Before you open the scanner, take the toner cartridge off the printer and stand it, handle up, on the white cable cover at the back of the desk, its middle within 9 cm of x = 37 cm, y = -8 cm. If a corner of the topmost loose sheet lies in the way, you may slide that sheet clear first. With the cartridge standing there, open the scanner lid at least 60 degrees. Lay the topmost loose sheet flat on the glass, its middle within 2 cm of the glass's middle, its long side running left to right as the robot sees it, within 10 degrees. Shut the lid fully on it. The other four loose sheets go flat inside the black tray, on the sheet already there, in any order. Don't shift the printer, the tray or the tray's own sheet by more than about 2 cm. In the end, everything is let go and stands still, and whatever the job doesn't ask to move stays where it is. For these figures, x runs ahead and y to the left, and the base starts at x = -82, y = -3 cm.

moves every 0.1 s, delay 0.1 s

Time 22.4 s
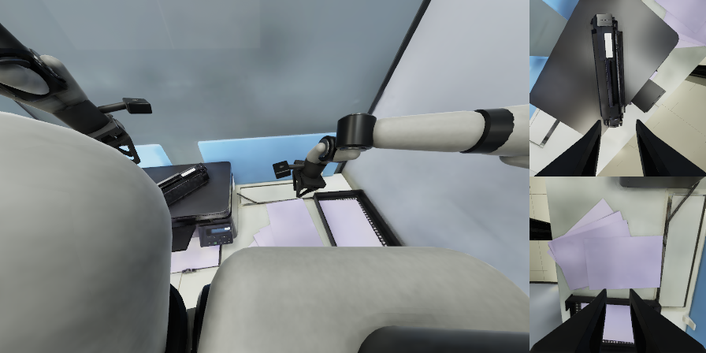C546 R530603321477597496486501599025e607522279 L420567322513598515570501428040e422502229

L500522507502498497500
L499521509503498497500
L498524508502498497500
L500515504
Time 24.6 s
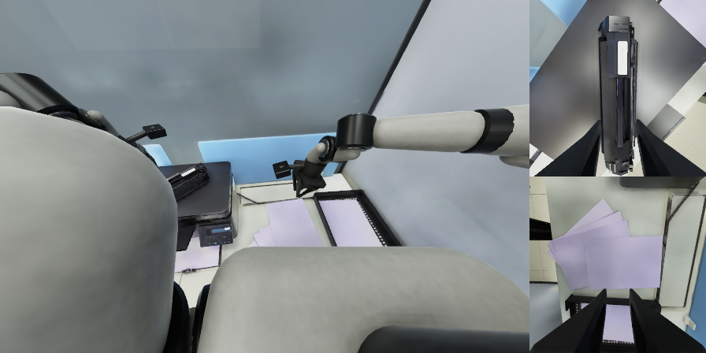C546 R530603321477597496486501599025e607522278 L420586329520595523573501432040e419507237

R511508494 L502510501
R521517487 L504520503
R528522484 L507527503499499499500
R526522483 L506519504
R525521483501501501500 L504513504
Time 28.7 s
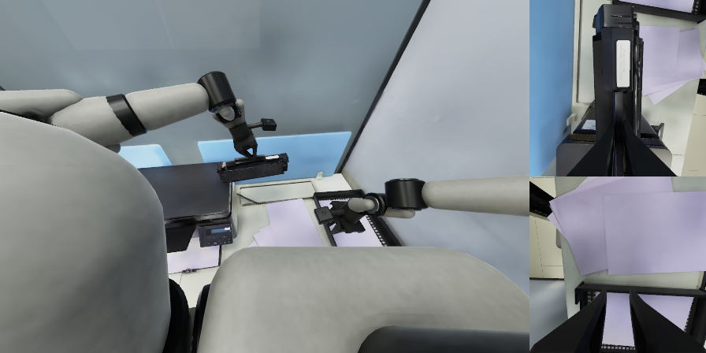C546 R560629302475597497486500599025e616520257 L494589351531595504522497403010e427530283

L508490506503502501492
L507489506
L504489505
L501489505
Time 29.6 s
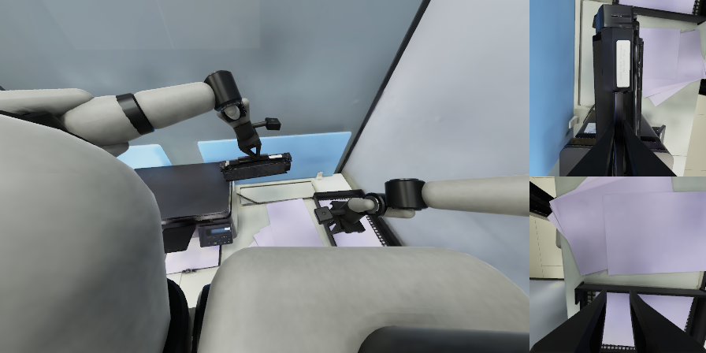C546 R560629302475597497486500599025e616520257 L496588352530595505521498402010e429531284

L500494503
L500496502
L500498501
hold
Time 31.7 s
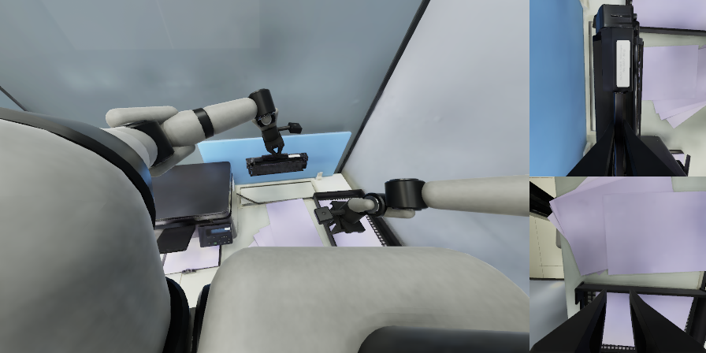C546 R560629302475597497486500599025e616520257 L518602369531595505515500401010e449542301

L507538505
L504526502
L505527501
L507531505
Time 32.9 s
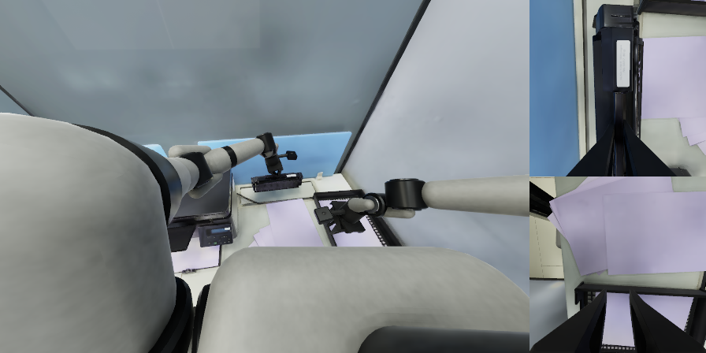C546 R560629302475597497486500599025e616520257 L520637376530595504515499401010e463560303

L510533504
L508534499
L508529499
L510523501
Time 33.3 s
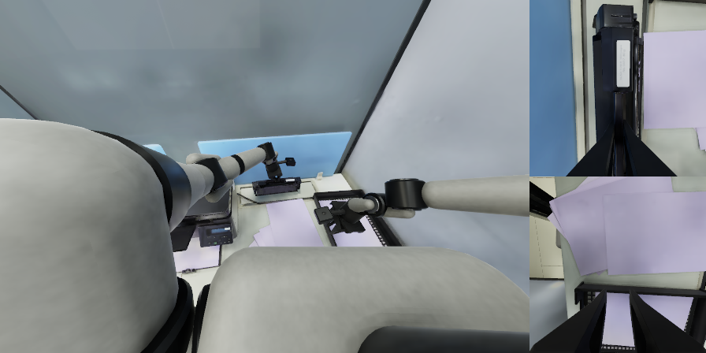C546 R560629302475597497486500599025e616520257 L520649378530595504515499401010e470565304

L510521500
L509516498
L507511497
L508508498
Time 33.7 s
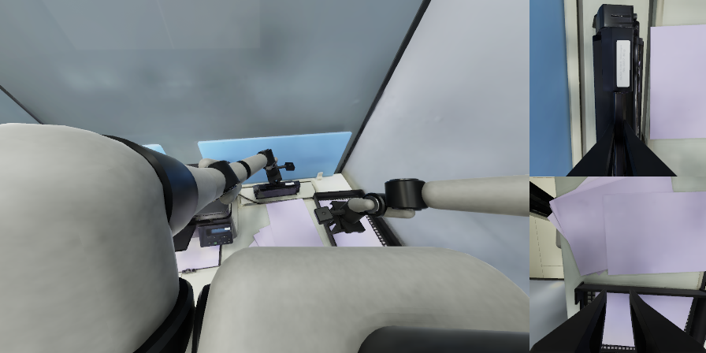C546 R560629302475597497486500599025e616520257 L521657379530595504515499401010e476567304

L507507499
L507505498500502499532
L507502498500502499532
L506501497500501500525
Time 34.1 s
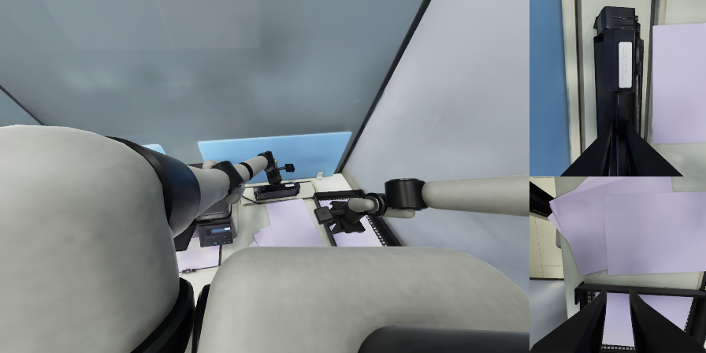C546 R560629302475597497486500599025e616520257 L522658380531595504515500401025e478568304

L502504495499501500506
L501506494
L500505495
L500504496
L497493496
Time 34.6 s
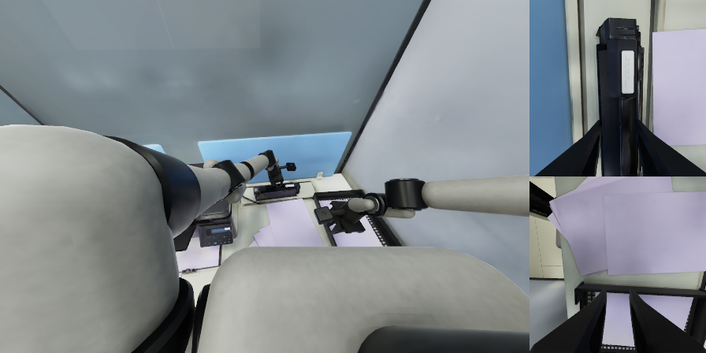C546 R560629302475597497486500599025e616520257 L523658380532595505514500401039e478567304

L493481497
L491482502
L490490506
L496498502
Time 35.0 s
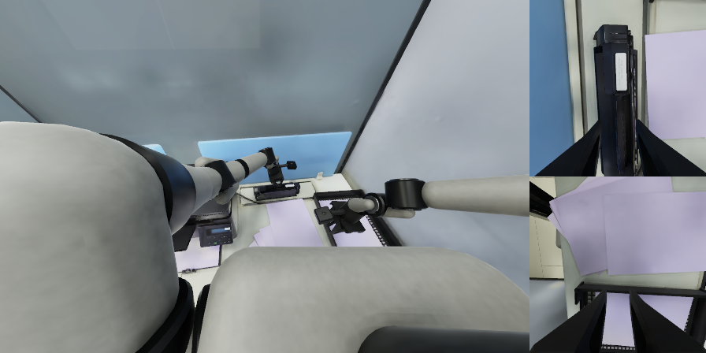C546 R560629302475597497486500599025e616520257 L523653379532595504512501401040e473567304

hold
hold
hold
hold
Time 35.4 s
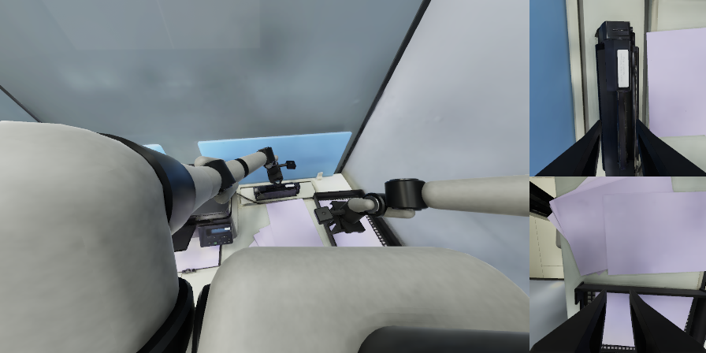C546 R560629302475597497486500599025e616520257 L522653379531595504512500401040e471566303

L497486481
L493473463
L483467458502500503500
L472467465502498505500
L470471463501499507500
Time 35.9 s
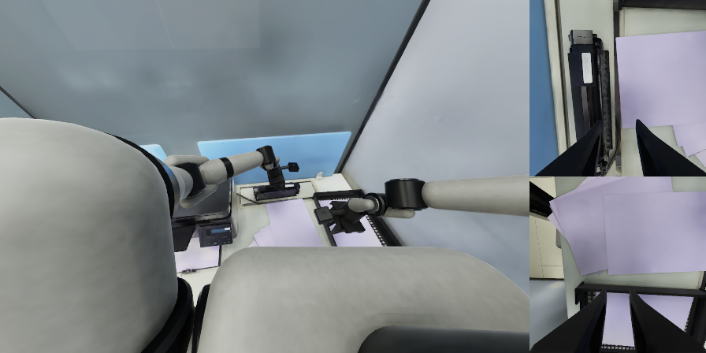C546 R560629302475597497486500599025e616520257 L521644364532595503513498401040e456563300

L473471460501500507500
L474470461501500507500
L472469462501500508500
L472470461501500508500
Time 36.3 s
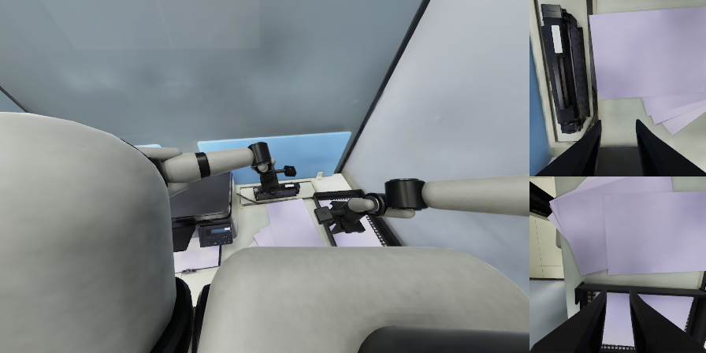C546 R560629302475597497486500599025e616520257 L511632346523597502513499401040e441554294

L474470460500500507500
L474470461500500507500
L474470461501500507500
L475475467501500506500
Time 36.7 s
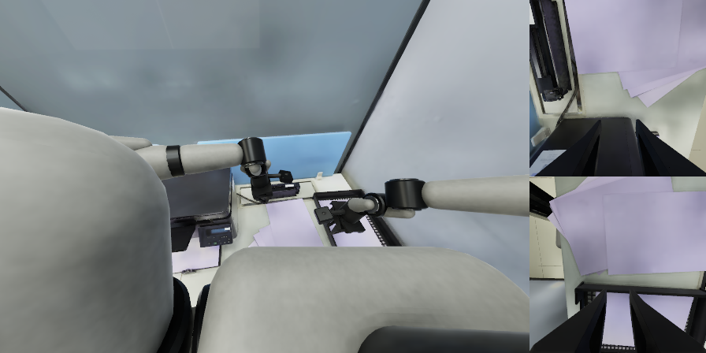C546 R560629302475597497486500599025e616520257 L502621329514599500512499401040e432544287

L475481474501500506500
L475484477501500506500
L485489487501500503500e496474488
L482491490505499502500e493472481
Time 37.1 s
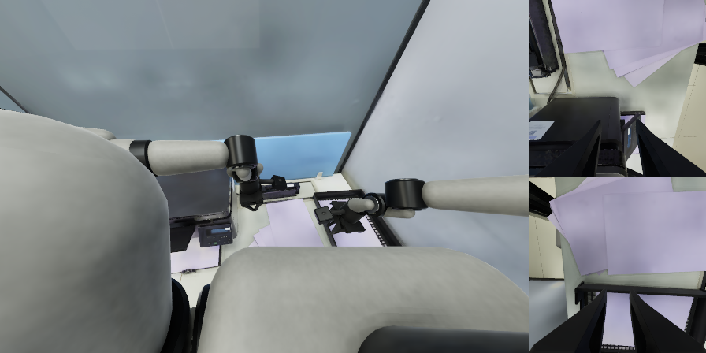C546 R560629302475597497486500599025e616520257 L493614317507600499512498401040e426535279

L472489492511499503500
L466488485511499503500
L479492491507500502500
L477493497508499502500e497475471
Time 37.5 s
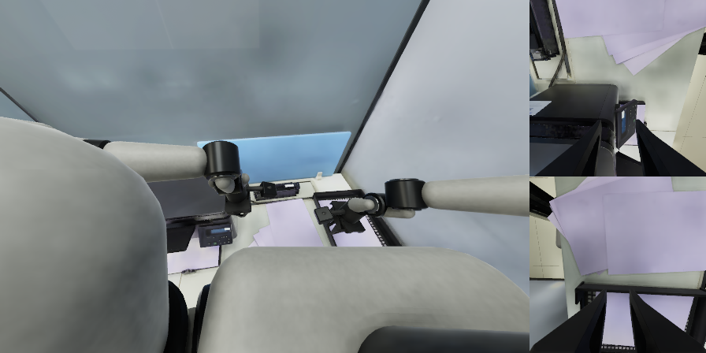C546 R560629302475597497486500599025e616520257 L483611311503600508513508401040e422525268

L472494496511500502500e497470461
L461493494513498503500
L475492501510499502500
L478493496508500502496
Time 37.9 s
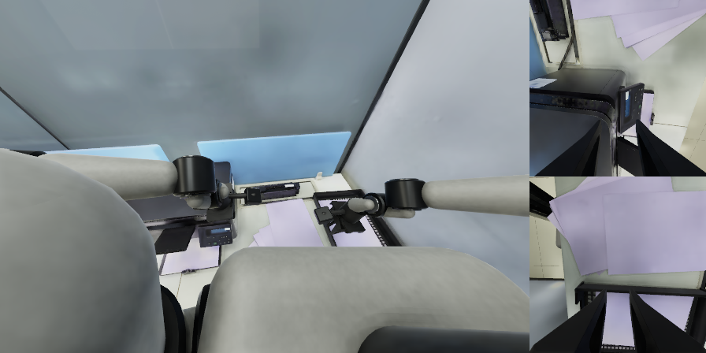C546 R560629302475597497486500599025e616520257 L472611308500598520514520403040e420516253

L473493496510501502500
L463494491510498502500e507483445
L476494497508499502500e507487465
L475491503510499503500
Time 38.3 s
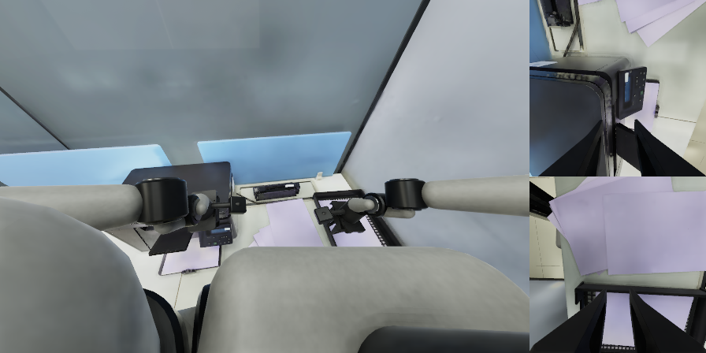C546 R560629302475597497486500599025e616520257 L462610304499596529513529405036e421512236

L471490501512501502500
L461495491512499502500
L473495496508498502500
L476494496507498502500
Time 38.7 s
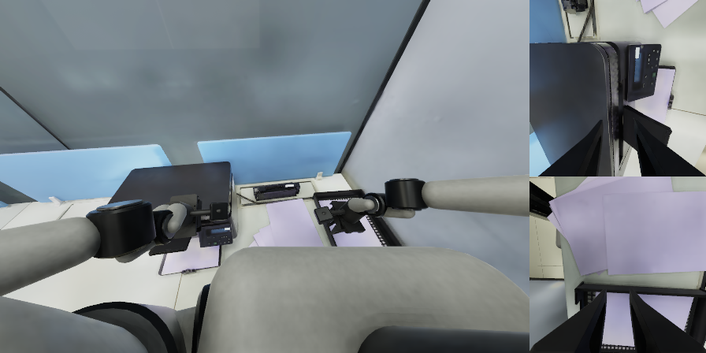C546 R560629302475597497486500599025e616520257 L450609302496591542512542410036e425511219

L472494495510500502500
L462495490511498502500
L474496494507498502500e512496481
L477495497508499502495e509491492
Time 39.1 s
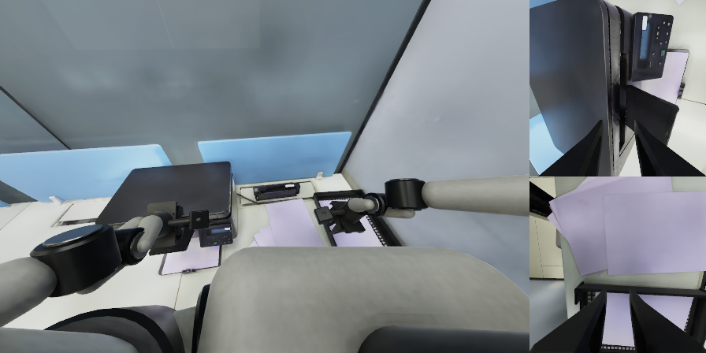C546 R560629302475597497486500599025e616520257 L439607300493585552512552416036e430513206

L474499493510501501495
L463502488511498502500
L474501492506498502500e504493500
L481502500505500501500e495490514
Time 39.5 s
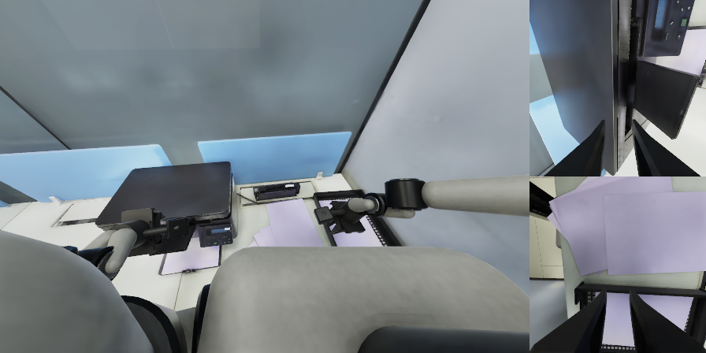C546 R560629302475597497486500599025e616520257 L427607298490578562511563423031e432511203

L475505504507501501500
L468510500505500501500
L481504502503501501500
L490504506503501500500e491497520
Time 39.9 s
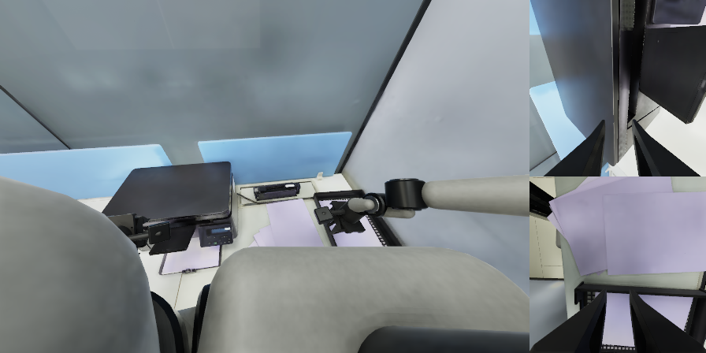C546 R560629302475597497486500599025e616520257 L415609298488573567510568428031e430509209

L490506508504501499500e489497525
L487509506
L492508504501501500500
L495504506
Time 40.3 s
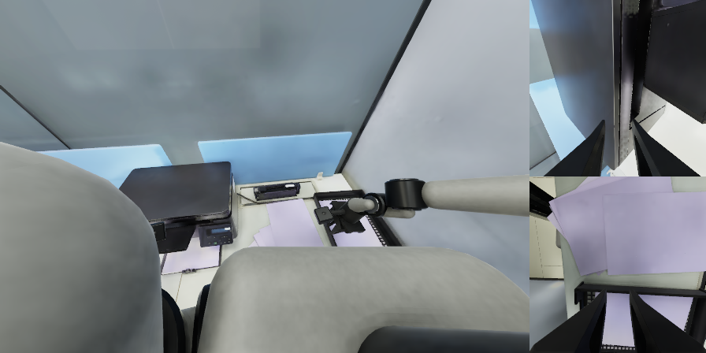C546 R560629302475597497486500599025e616520257 L411611300489571570510571430031e426509216

L496503505502501499500
L495502505
L495501505502500500500
L496501505
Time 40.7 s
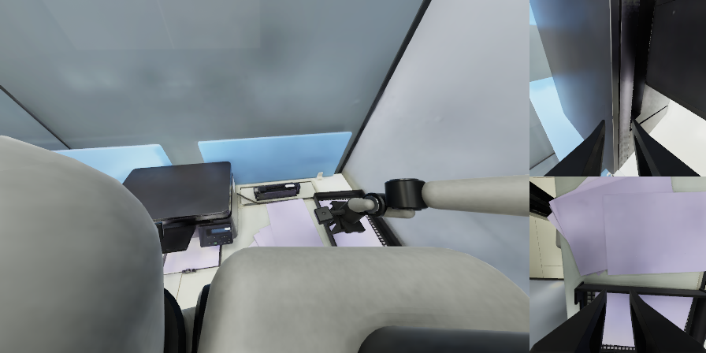C546 R560629302475597497486500599025e616520257 L408613301489570571510572431031e425510220

L496502504502501500500
L498500504
L500499503
L502498503
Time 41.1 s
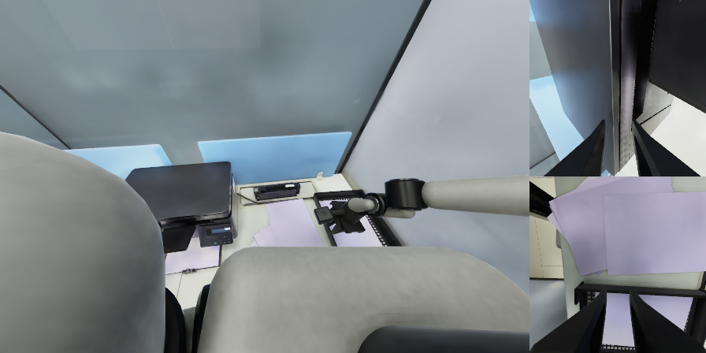C546 R560629302475597497486500599025e616520257 L406614302489569571509572432031e424510222

L502498502
L501498502
L501498502
L501498501
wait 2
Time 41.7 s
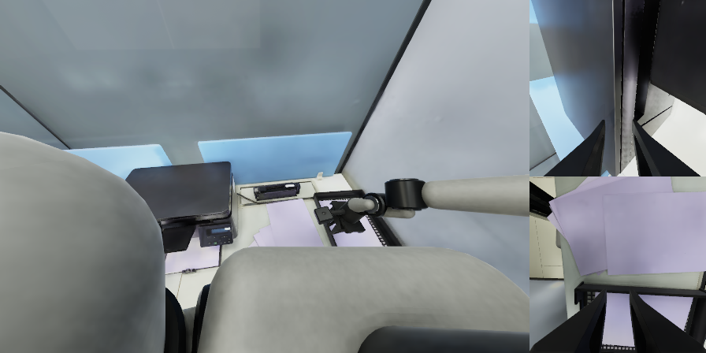C546 R560629302475597497486500599025e616520257 L407614303490569572509573432031e423510223

L500499502
L500500504
L499500505
L499500505
L498500504
L499500504
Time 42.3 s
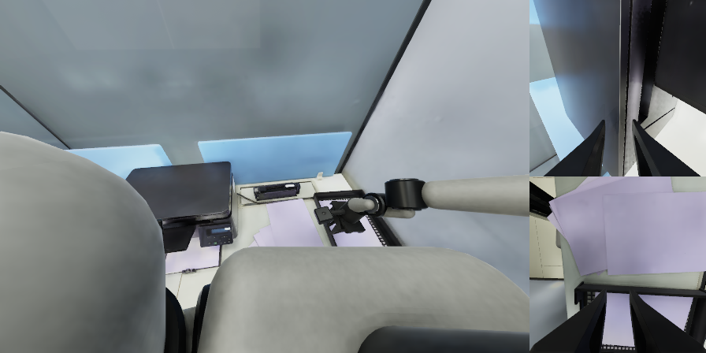C546 R560629302475597497486500599025e616520257 L407614305490568572509573432031e423511224

L498500504
L499500504
L499501504
L499501504
